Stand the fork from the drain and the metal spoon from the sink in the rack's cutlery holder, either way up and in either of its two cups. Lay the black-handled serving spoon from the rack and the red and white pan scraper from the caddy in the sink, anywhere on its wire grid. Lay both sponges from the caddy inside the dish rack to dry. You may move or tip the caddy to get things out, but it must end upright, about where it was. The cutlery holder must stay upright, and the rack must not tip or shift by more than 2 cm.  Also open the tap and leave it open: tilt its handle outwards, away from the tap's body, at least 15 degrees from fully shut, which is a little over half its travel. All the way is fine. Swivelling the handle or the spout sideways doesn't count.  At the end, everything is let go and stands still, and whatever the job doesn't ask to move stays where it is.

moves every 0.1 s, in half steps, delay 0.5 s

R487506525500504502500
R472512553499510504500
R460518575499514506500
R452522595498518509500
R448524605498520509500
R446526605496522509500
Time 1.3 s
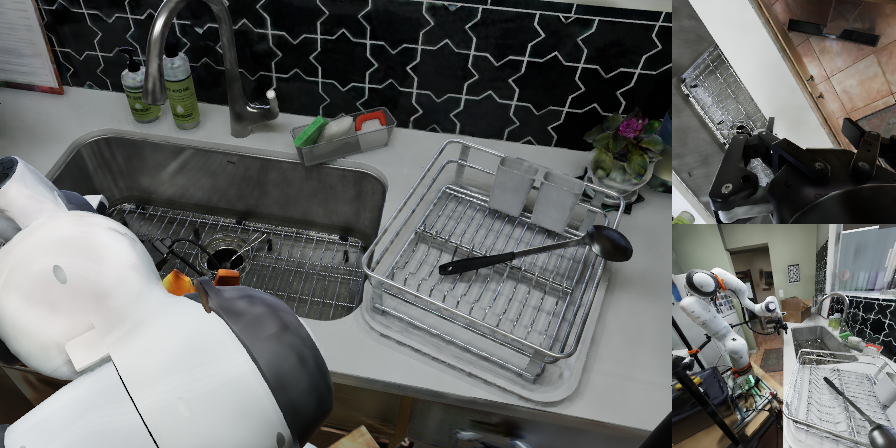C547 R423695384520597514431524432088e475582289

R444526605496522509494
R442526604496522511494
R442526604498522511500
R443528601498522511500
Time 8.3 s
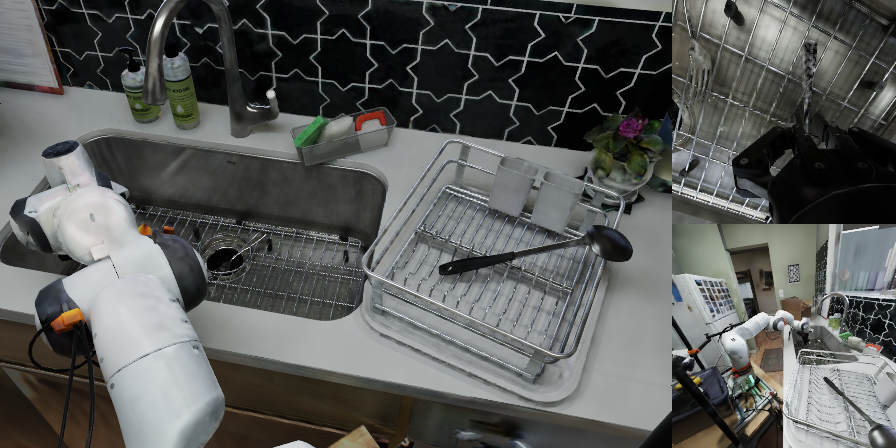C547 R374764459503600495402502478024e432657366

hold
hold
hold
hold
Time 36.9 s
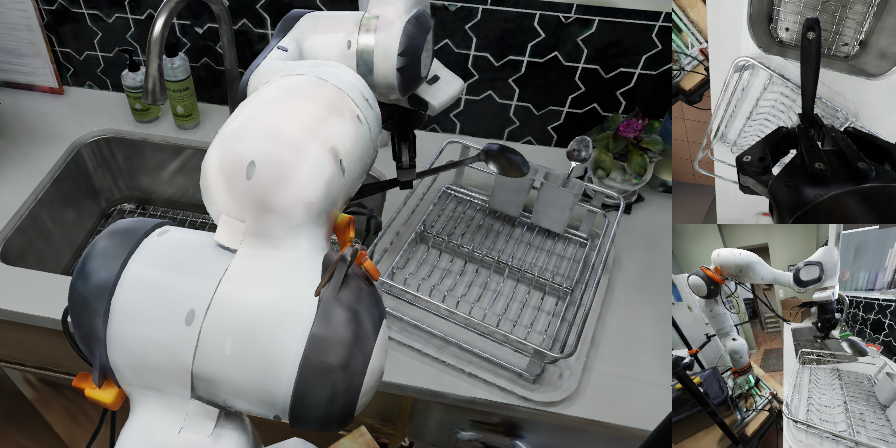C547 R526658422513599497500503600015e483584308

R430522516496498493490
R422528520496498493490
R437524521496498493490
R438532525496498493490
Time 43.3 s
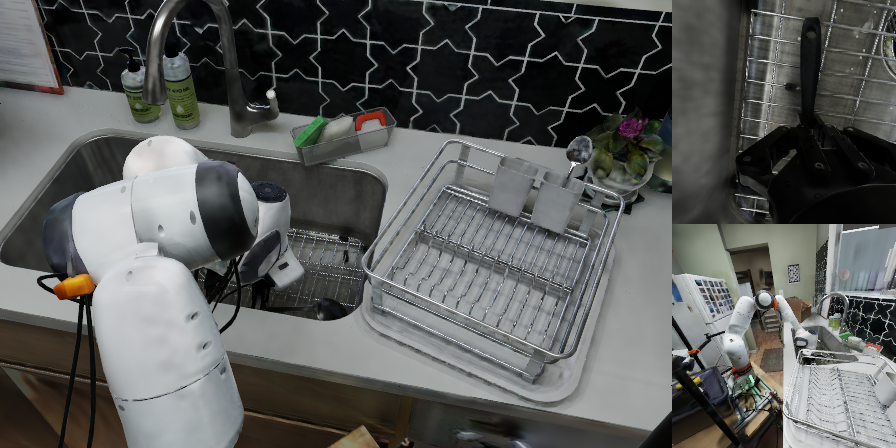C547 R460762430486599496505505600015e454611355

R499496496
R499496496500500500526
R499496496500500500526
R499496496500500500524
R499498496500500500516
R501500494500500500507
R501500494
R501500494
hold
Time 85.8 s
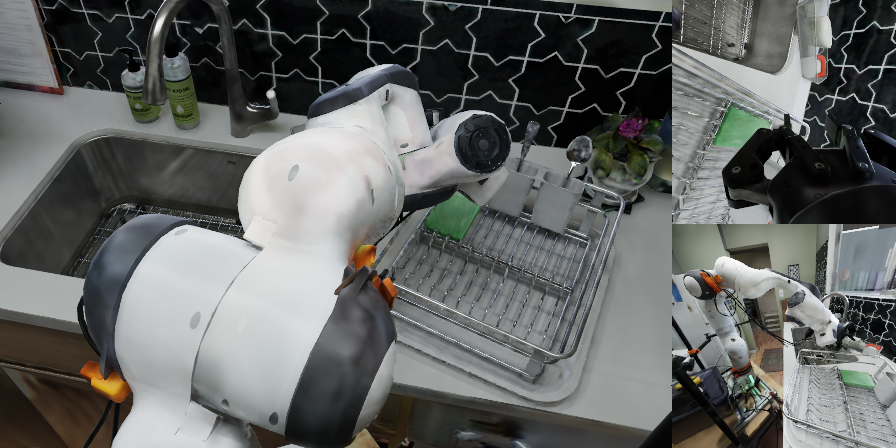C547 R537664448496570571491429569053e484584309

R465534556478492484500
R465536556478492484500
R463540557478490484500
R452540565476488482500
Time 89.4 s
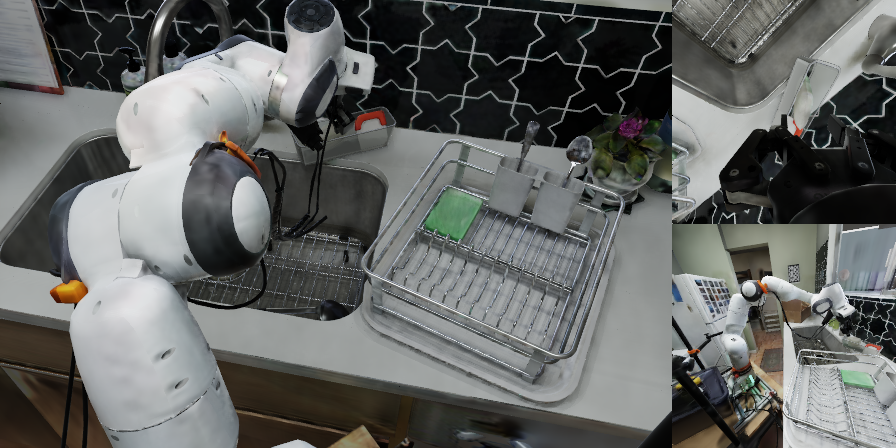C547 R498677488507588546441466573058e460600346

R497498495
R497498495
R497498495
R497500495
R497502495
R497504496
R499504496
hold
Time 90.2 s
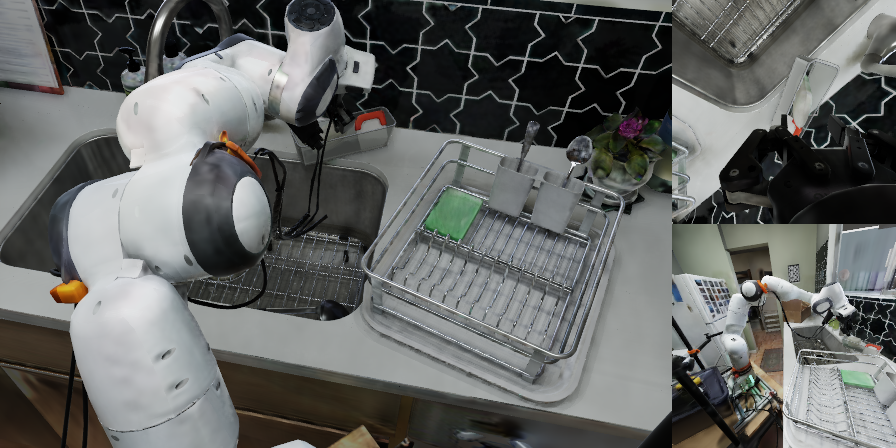C547 R498677488506588547441466573058e460600345

hold
hold
hold
hold
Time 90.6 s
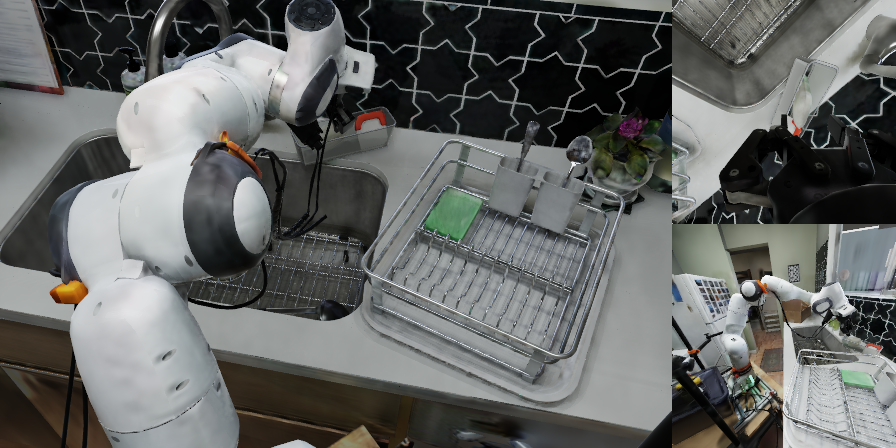C547 R498677487506588546441466573058e460600345

R501518514
R503534524
R506542531502502500500
R512546536
R515544542
R513536544
R513524542
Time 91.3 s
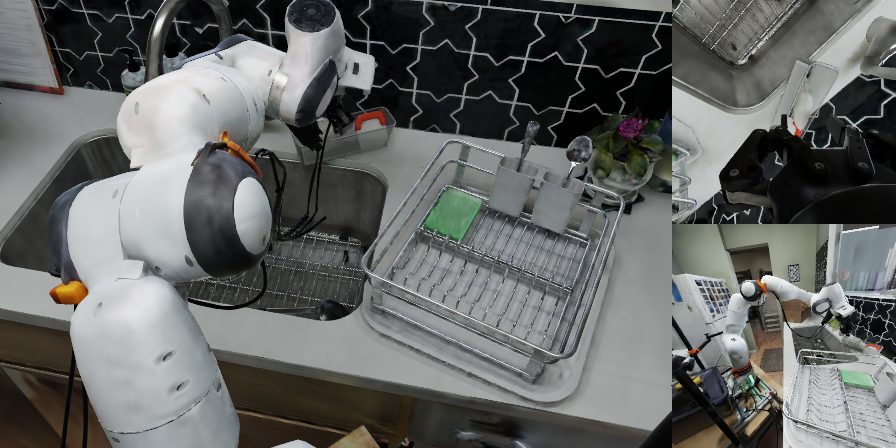C547 R497678487505589546441466573058e460600345

R511520543506500499500
R510518541506500499500
R510518541506498499500
R512520540506498499500
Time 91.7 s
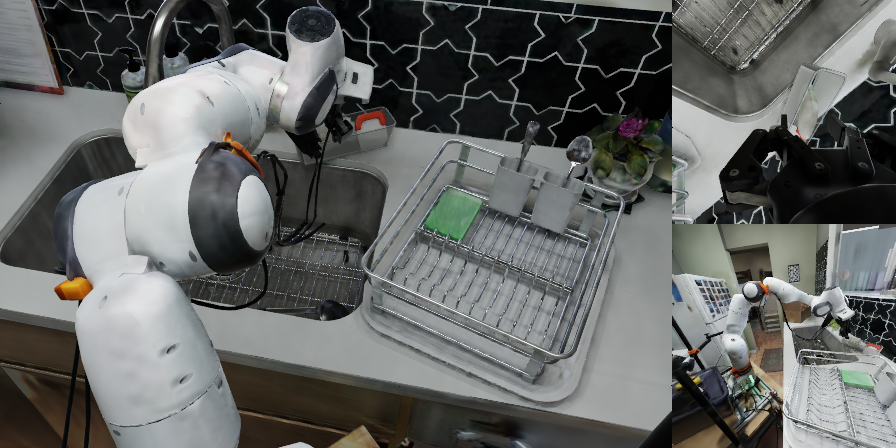C547 R497684488505589544442466574058e460602348

R513522542505498497500
R512518538505500497500
R512514536505500497500
R509510535506500499500
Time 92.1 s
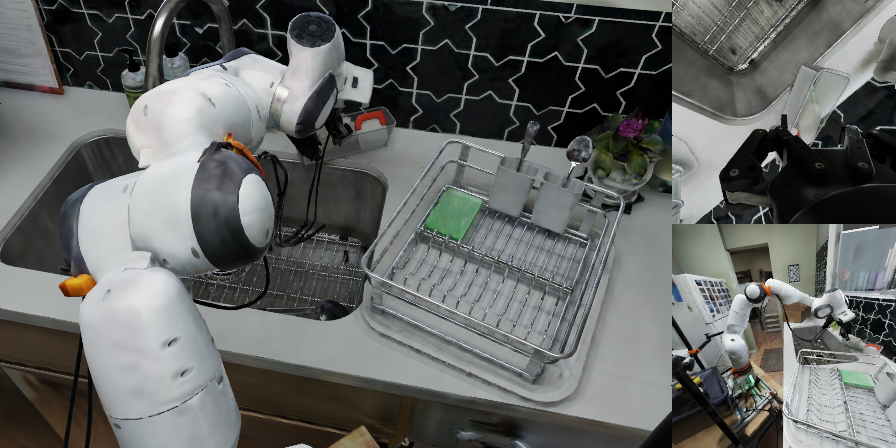C547 R497686489505589544442466574058e460604350

R509506533506500499500
R510506531506500499500
R510506531506500499500
R510508527
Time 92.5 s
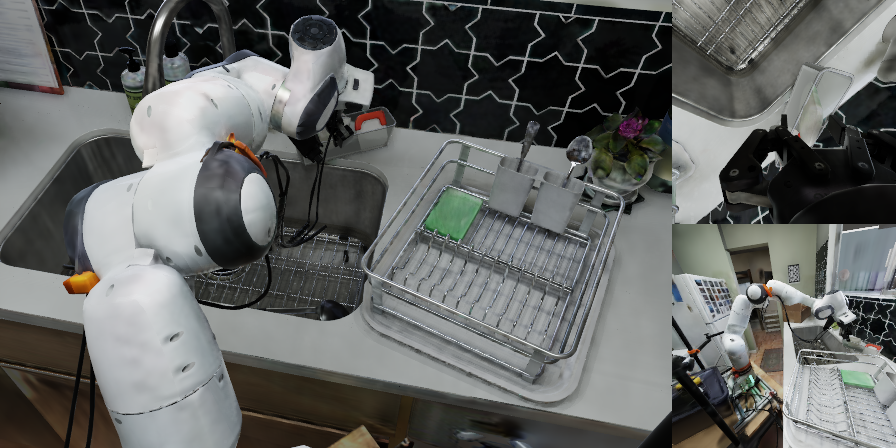C547 R498688490505590544442467574058e460605351

R506508519
R502504512
R499500504
R498496500
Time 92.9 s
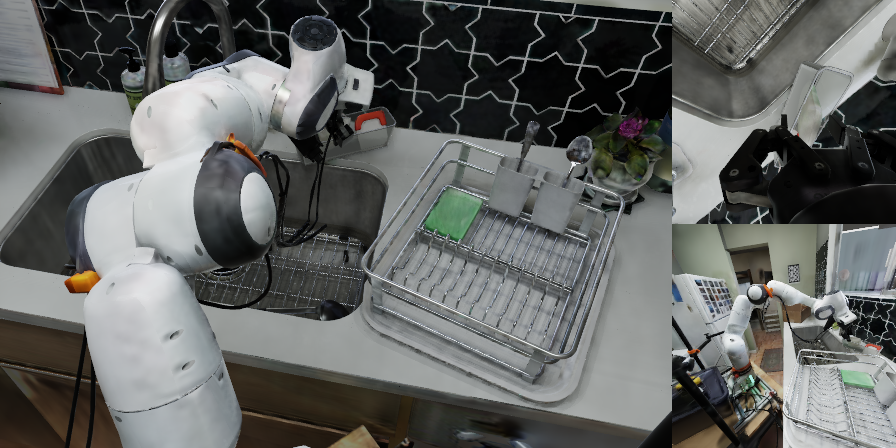C547 R498688492505589545442465574058e460606352

R499494496
R499494494
R501496494
R499498494
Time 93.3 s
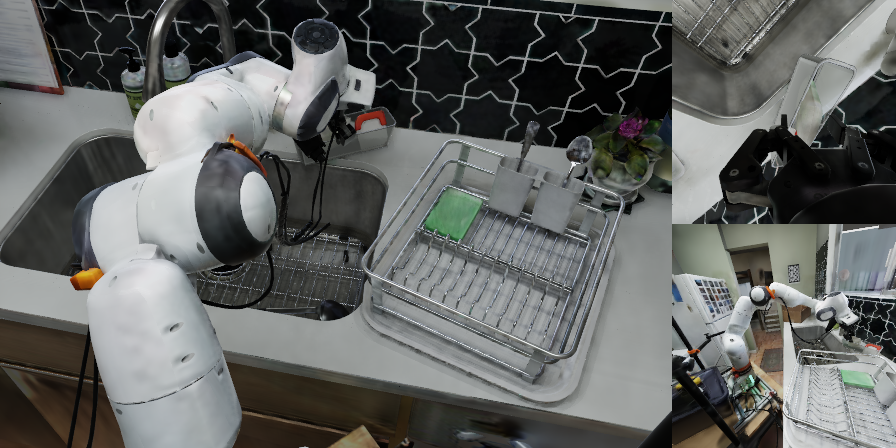C547 R499690495506588547442465573058e460608354

R499498494
R499498494
R499498494
R499498494
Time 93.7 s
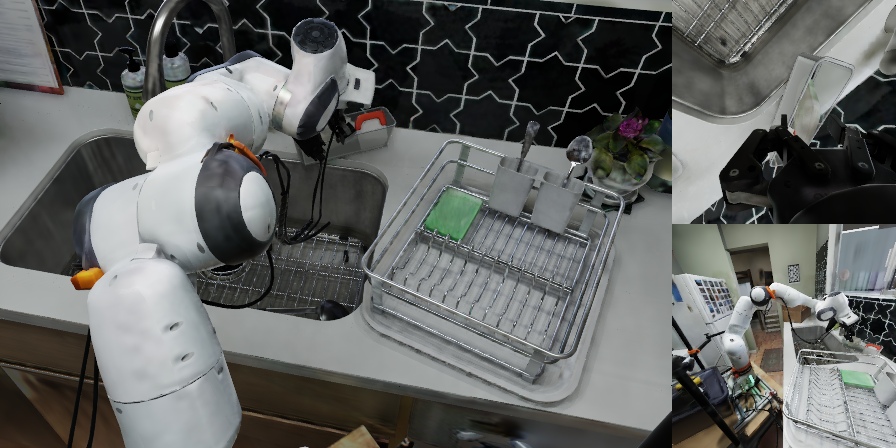C547 R499689495506588547442465573058e460609354

R499498494500500500460
R499500494500500500460
R498502492500500500460
R498502492498500500460
R499502494500500500464
R497502496500500500474
R497502496500500500482
R498502498500500500486
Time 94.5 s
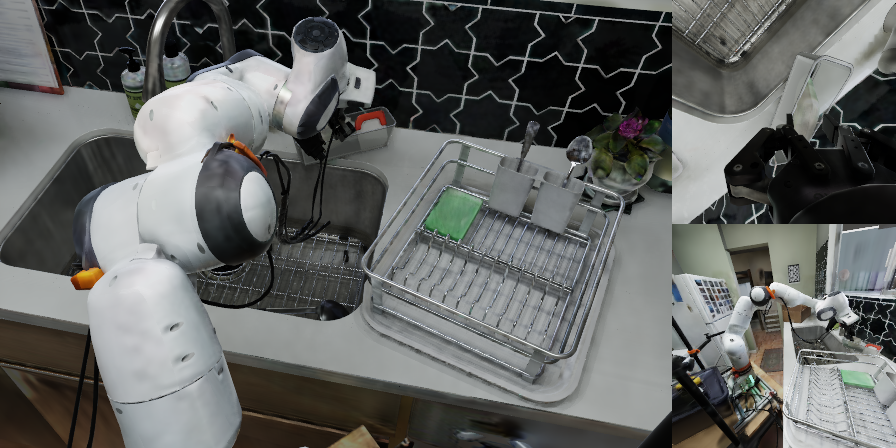C547 R499689495506588547442465573036e460608354

R498500498500500500486
R498500500500500500486
hold
hold
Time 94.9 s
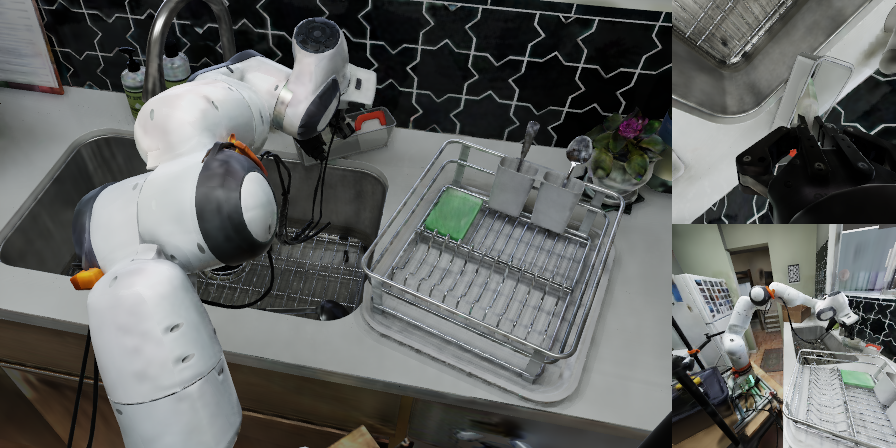C547 R499689494506588547442465573015e460608354

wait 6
R502464500
R502428500
R515386493505500503490
R528358486510502508490
R553364459511502512490
R574380434513500514490
R579420417509498513490
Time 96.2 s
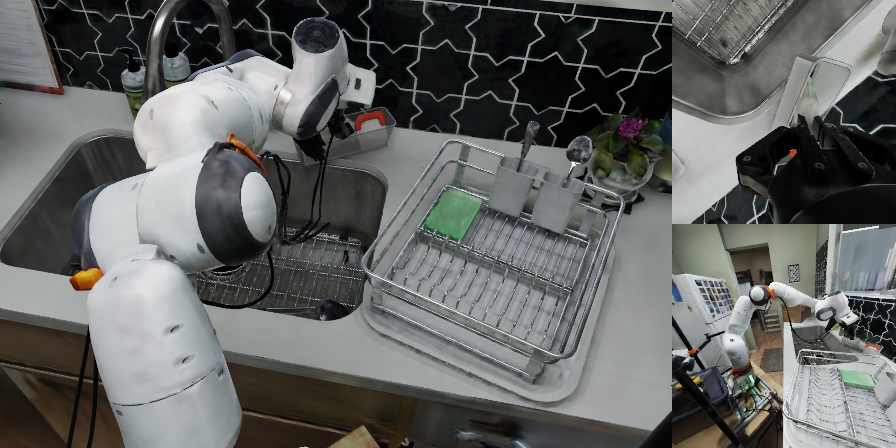C547 R499687494505588548441464573014e461606352

R575452409506496511490
R564470413506494509490
R540484437504494507490
R539486441506496507490
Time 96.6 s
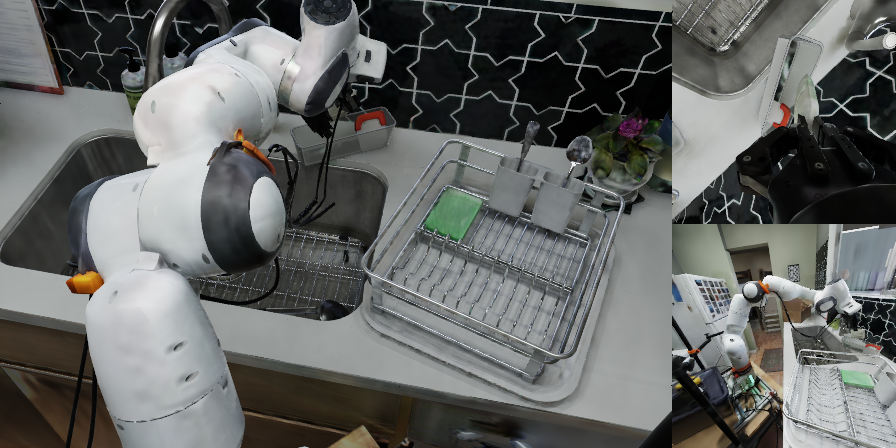C547 R505666493503583555443456570014e465600345

R545484440507496505490
R556482435507496505490
R548482445505496505490
R552480443507496505490
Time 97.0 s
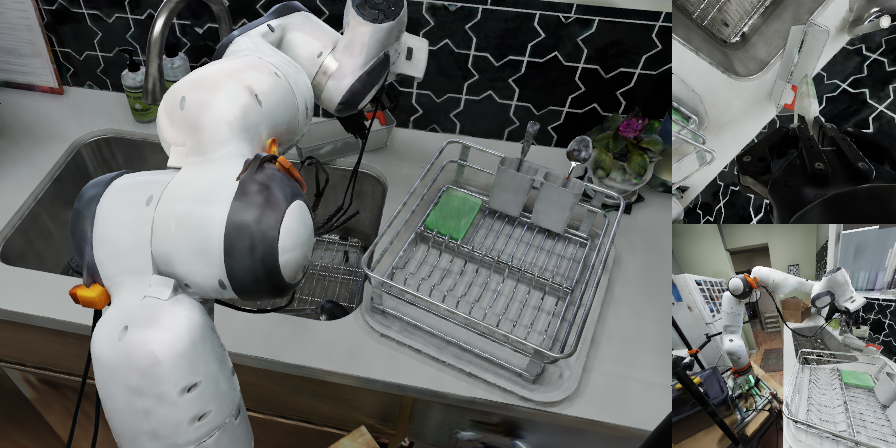C547 R516659480499582558444452567014e471592335

R553478438507496505490
R560480433507496507490
R550482445505498505490
R551482441505496505490
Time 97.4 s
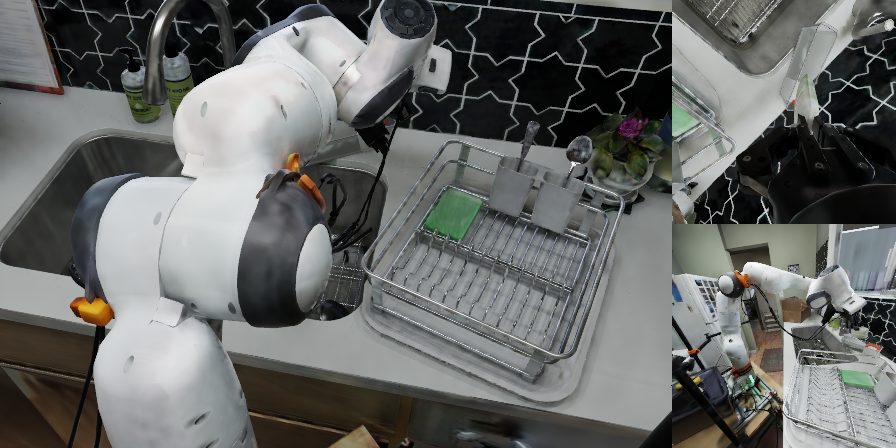C547 R523657472496580559443449565014e475589328

R551482439506496507490
R557484431504494507490
R548486443504496507490
R549486441504496507490
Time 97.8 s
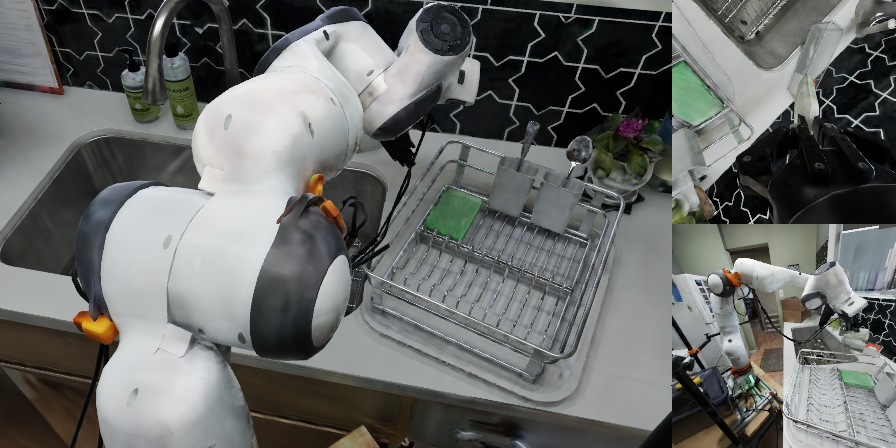C547 R531655463494578562443447562014e479586321

R551488439504494507490
R560492433506494507490
R550492445504496507490
R552498445506496507490
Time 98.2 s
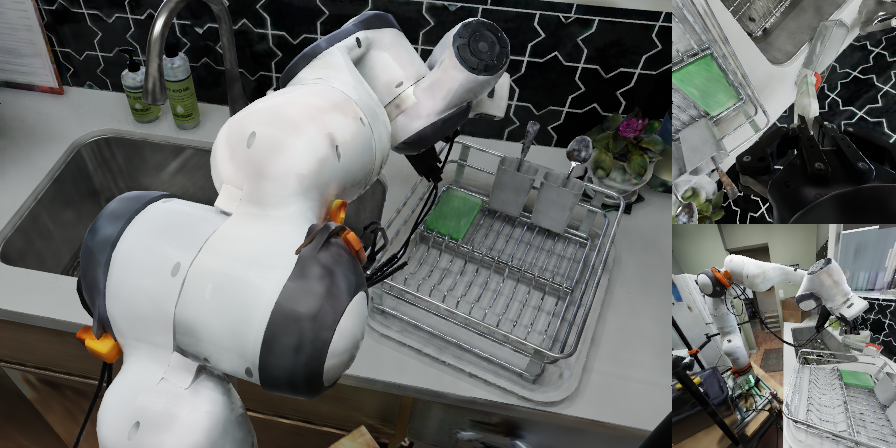C547 R539653454493577563443445560014e482585315

R554502442506494507490
R561508437506494509490
R553506448506494507490
R554512452506496507490
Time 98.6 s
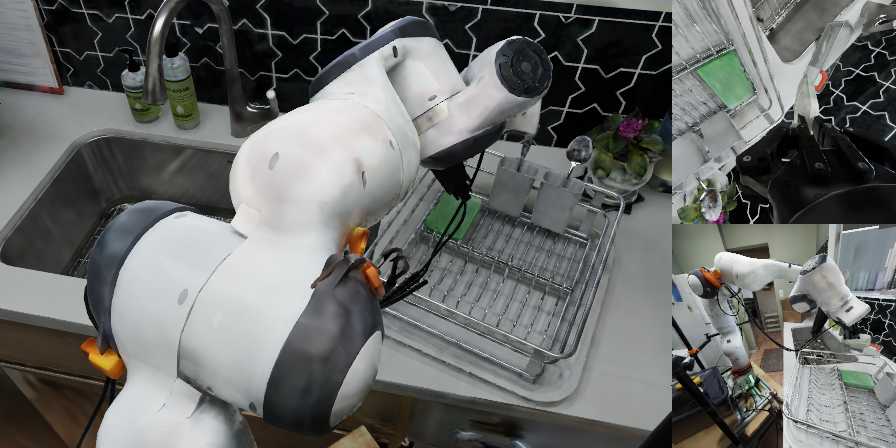C547 R547653446490575565443443558014e484584310

R556522454507494507490
R561532451507494507490
R556528462505496505490
R561538467503498504490
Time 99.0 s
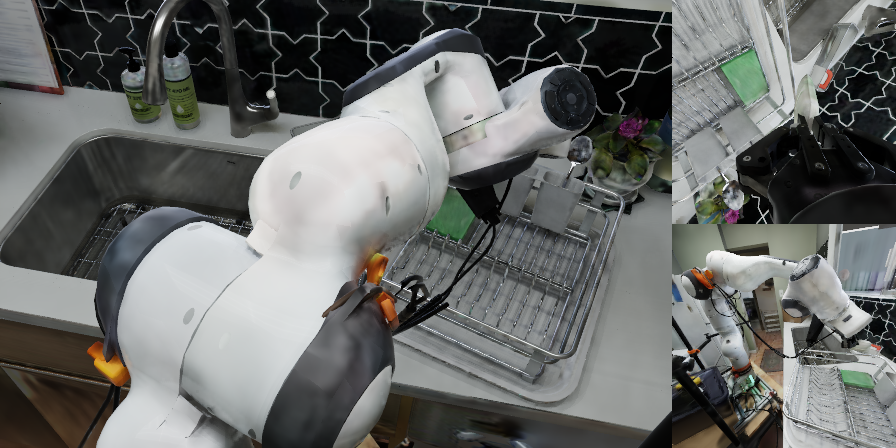C547 R554655437487574566443440556014e486584306

R562546475503496504490
R570558473505496503490
R563550481
R573552485502498500490
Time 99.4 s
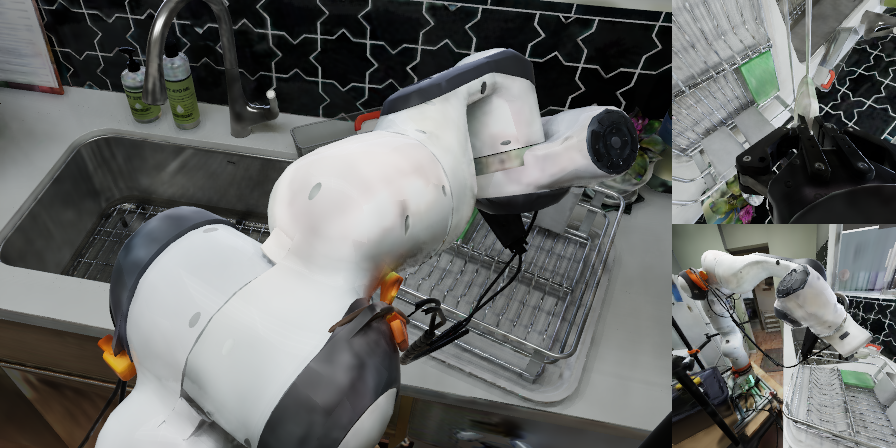C547 R561659429483570569444435551014e487584306

R572548492502496502490
R575548495504496501490
R577546497
R562530504
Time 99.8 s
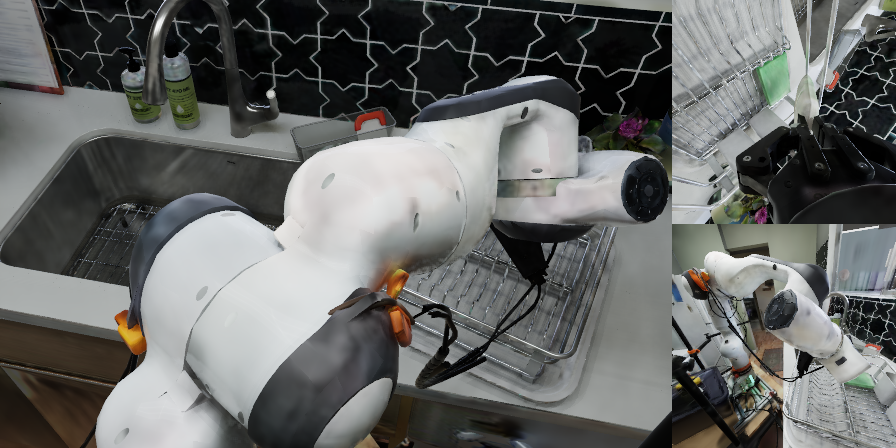C547 R567666423480567571445432548014e488585311

R547528511
R534524516
R528522517
R527522513
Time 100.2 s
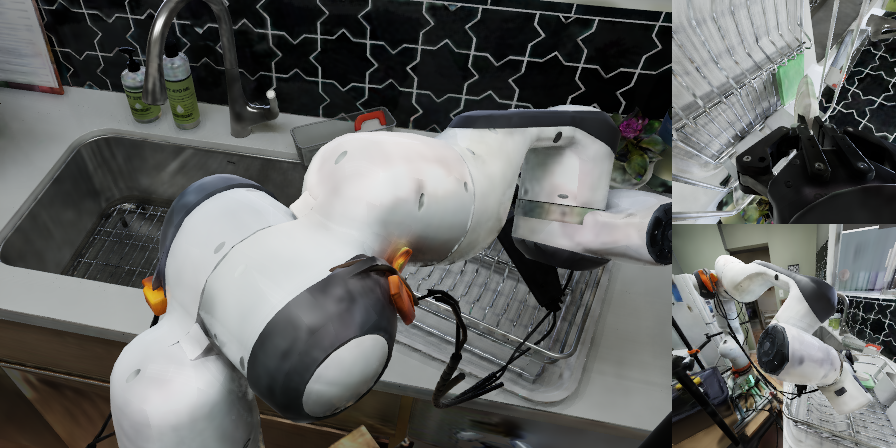C547 R574675420478564573446430546014e490588321

R527518511
R527514511
R527512511
R527512511
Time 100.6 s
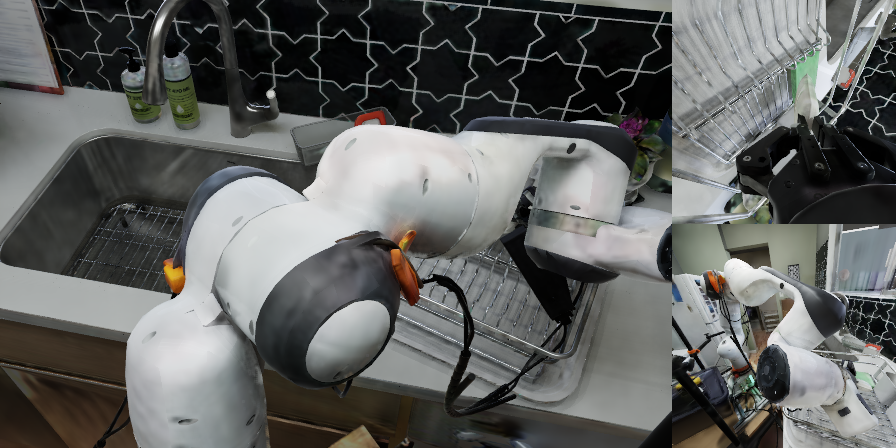C547 R576679420478565573445430546014e491590326

R525510511
R525506511
R523500512
R523496512
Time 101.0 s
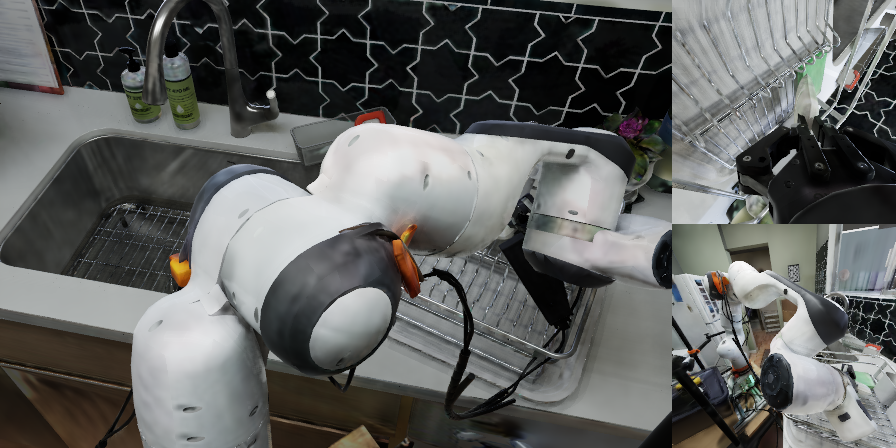C547 R576683420478565572445430546014e491591328

R523494512
R523494512
R520496510
R516500507
